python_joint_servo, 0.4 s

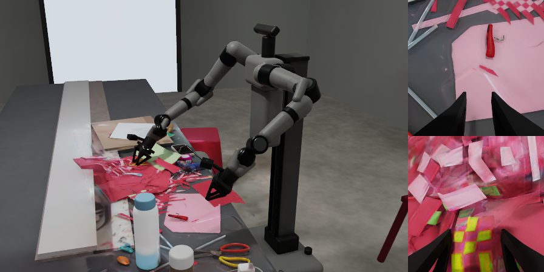R joints -28 27 -40 -69 57 27 12, 581 -174 23, 63 15 -76, 13 -99 -9, 51. L joints -8 90 -23 -96 58 10 -33, 441 457 129, 56 -32 -77, -50 -87 0, 26. Camera 913 1701 841, -32 -88 -34, -94 34 0
right.servo_j([-0.497, 0.464, -0.691, -1.198, 0.995, 0.468, 0.212])
right.gripper.move(0.051)
left.servo_j([-0.143, 1.579, -0.400, -1.677, 1.007, 0.170, -0.575])
left.gripper.move(0.026)

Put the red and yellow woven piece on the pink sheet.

right.servo_j([-0.494, 0.458, -0.693, -1.188, 0.983, 0.461, 0.199])
right.gripper.move(0.041)
left.gripper.move(0.028)
